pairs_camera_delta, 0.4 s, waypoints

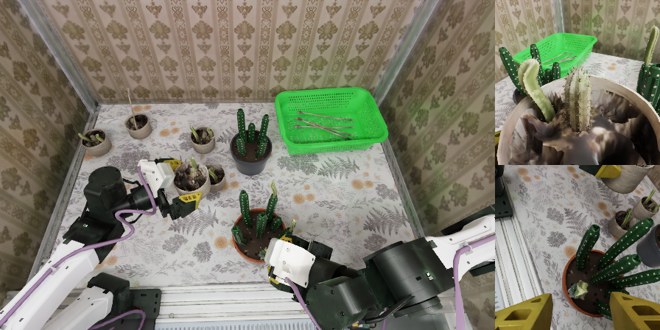R 59 179 534, -66 -6 75, 35 -90 24, 39. L -138 39 668, 85 -32 43, 50 74 -45, 83. Camera 840, 2 -54 -84

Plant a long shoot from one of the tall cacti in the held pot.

R: position x=+5 y=+2 z=+10 rotation rx=+1.0 ry=+1.1 rz=+0.0 grip=+1 | L: position x=+0 y=+0 z=+0 rotation rx=+0.0 ry=+0.1 rz=+0.1 grip=-11
